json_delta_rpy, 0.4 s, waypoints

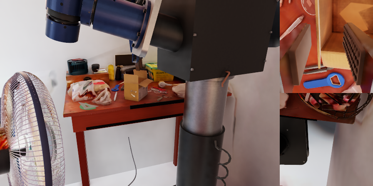R 333 -426 259, 2 1 -100, 0 -100 -1, 75. L 469 25 171, 14 -17 -98, -64 74 -22, 28. Camera -552 466 405, 86 -38 -33, -40 -92 0

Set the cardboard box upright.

{"right": {"rotation": {"roll": 0.0, "pitch": 0.0, "yaw": -0.1}}, "left": {"position": {"x": -45.6, "y": 41.2, "z": 30.6}, "rotation": {"roll": -0.3, "pitch": 0.0, "yaw": 0.0}, "grip": 0.80}}
